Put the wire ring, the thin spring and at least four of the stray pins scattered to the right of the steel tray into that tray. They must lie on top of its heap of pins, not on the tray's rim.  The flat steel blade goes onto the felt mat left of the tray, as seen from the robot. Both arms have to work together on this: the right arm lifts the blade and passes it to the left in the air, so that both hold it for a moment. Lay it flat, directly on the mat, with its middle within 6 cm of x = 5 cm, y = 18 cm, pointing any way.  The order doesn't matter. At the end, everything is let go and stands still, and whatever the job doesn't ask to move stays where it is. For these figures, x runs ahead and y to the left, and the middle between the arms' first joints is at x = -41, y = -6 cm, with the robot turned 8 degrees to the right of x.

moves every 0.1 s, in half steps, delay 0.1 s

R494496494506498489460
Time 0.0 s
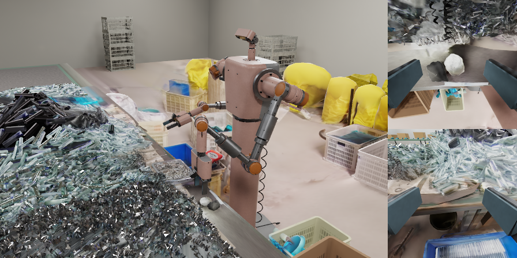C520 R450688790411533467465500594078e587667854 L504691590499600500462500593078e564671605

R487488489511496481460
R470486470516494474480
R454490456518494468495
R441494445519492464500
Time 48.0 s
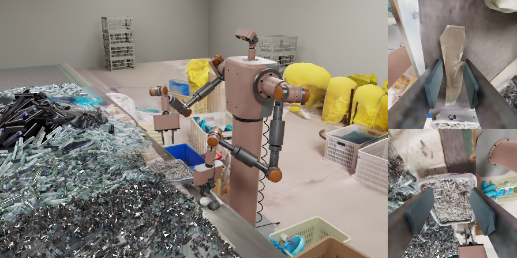C520 R461683703507597476597500524045e484659782 L509712615490598518416501446025e588680604

hold
hold
hold
hold
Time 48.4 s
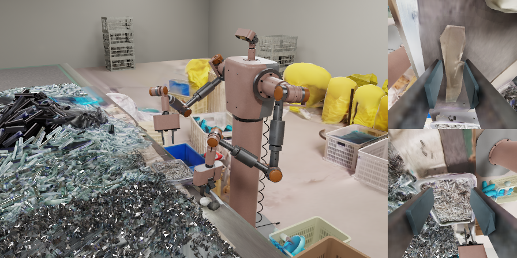C520 R461683703507597476597500525045e484659782 L509712615490598518416501447025e588680604

hold
L500500500500500500516
L500500500500500500516
L500500500500500500509
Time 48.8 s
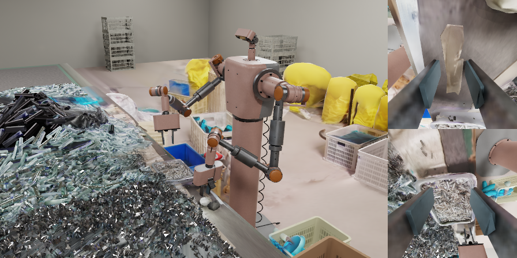C520 R461683703507597476597500525045e484659782 L509712615490598518416501446030e588680604

hold
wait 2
L501488498
L503474497
L505450491
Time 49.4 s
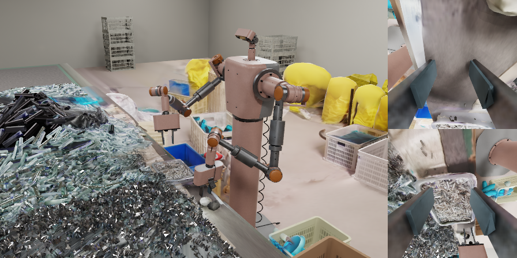C520 R461683703507597476597500525045e484659782 L510711615490598518415501447041e588679603

L505432487
L502434488
L502444490e467494509
L502460494e474496514
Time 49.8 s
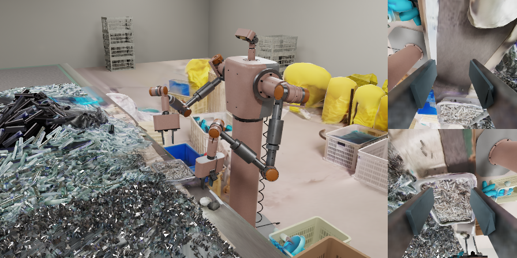C520 R461683703507597476597500525045e484659782 L512699612491598517415501447041e583677602

L499472497
L499486497
L498494499
hold
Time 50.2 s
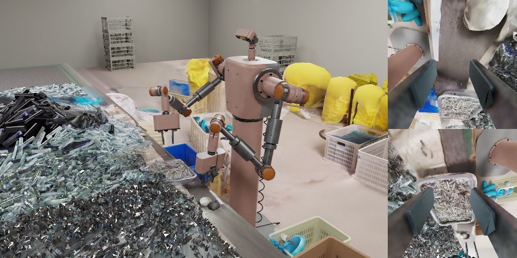C520 R461683703507597476597500525045e484659782 L512695612490598517415501447041e579677603

hold
hold
hold
hold
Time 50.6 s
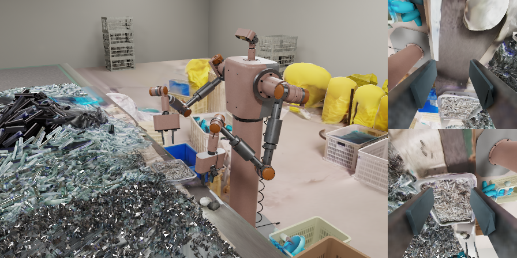C520 R461683703507597476597500525045e484659782 L512694612490598517415501447041e579677603

hold
hold
hold
hold
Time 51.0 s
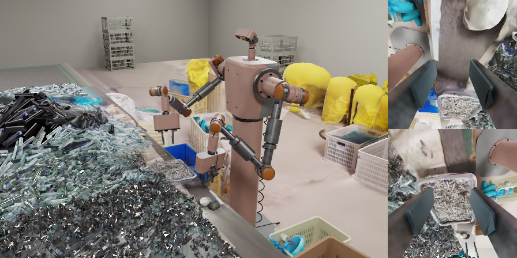C520 R461683703507597476597500525045e484659782 L512694612490598517415501447041e579677603

hold
hold
hold
hold
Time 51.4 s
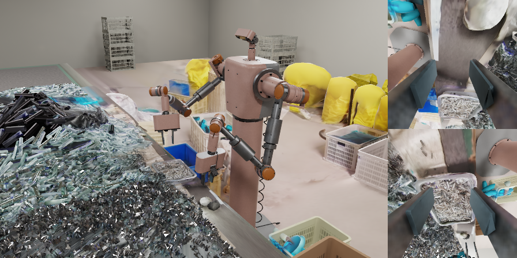C520 R461683703507597476597500525045e484659782 L512694612490598517415501447041e579677603

done
